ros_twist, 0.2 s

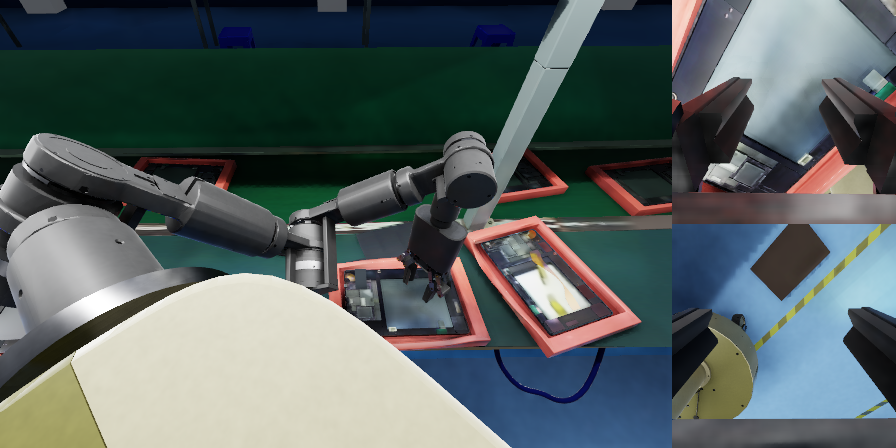R 462 -417 129, 2 1 -100, 3 -100 -1, 78. L 487 179 69, -4 -2 -100, -13 -99 3, 45. Base. Head 46 47. Camera 99 43 675, 48 48 -74, 71 -71 0

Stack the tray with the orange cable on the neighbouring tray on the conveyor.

right_twist: {linear: {x: 0.000, y: 0.000, z: 0.000}, angular: {x: 0.00, y: 0.00, z: 0.00}}
right_gripper: {position: 0.078}
left_twist: {linear: {x: 0.086, y: -0.126, z: -0.011}, angular: {x: 0.04, y: 0.03, z: 0.99}}
left_gripper: {position: 0.046}
cmd_vel: {linear: {x: 0.000, y: 0.000}, angular: {z: 0.00}}
head: {pan: 0.00, tilt: 0.00}
